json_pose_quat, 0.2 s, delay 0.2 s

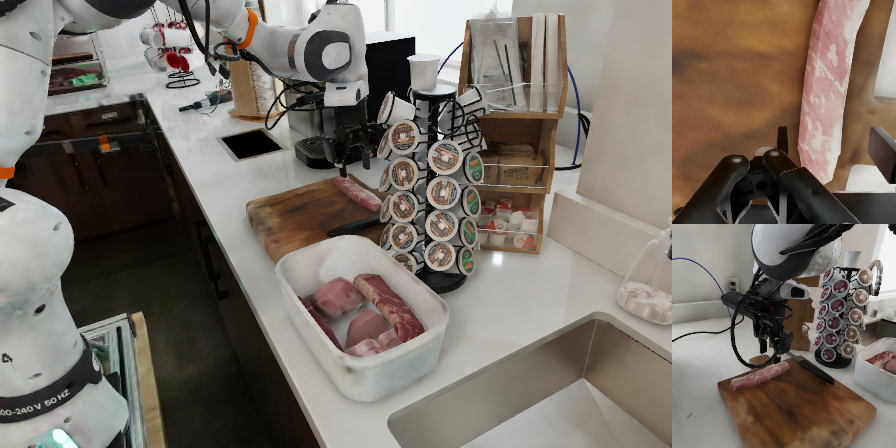R 620 303 105, 2 0 -100, 99 11 2, 61. Camera 199 -550 512, 34 80 -50, 90 -43 -8
{"arm": {"position": [0.620, 0.303, 0.105], "rotation": [0.008, 0.668, 0.744, 0.008], "gripper": 0.061}}

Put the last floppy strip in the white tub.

{"arm": {"position": [0.626, 0.313, 0.087], "rotation": [0.000, 0.678, 0.735, 0.000]}}
